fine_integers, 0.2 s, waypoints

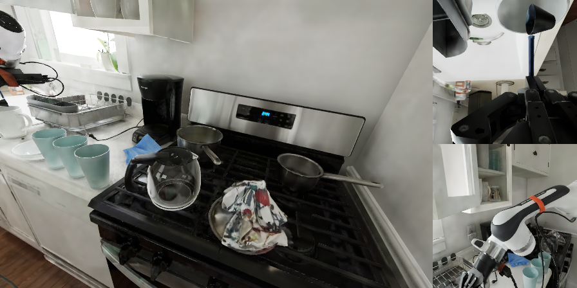R 372 553 233, -6 77 -64, -100 -8 1, 4. Camera 149 -575 423, 81 40 -44, 49 -87 11
37197,55266,23283,-17692,16452,8410,425

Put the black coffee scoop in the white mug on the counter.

37578,56979,19739,-17642,16089,8649,50
